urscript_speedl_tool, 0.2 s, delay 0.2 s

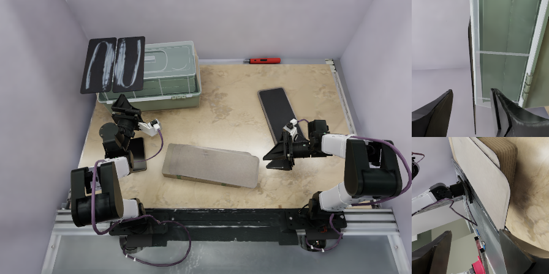R 196 866 372, -93 34 11, 33 94 -13, 59. L -307 756 556, 18 2 98, 0 100 -2, 47. Camera 966, -2 88 48, 100 3 0

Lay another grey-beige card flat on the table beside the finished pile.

speedl(in_tool([-0.002, 0.039, 0.042, 0.00, -0.12, -0.02]), a=5) # right
rq_move(91) # right
speedl(in_tool([-0.018, 0.000, 0.082, 0.00, 0.00, -0.02]), a=5) # left
rq_move(123) # left
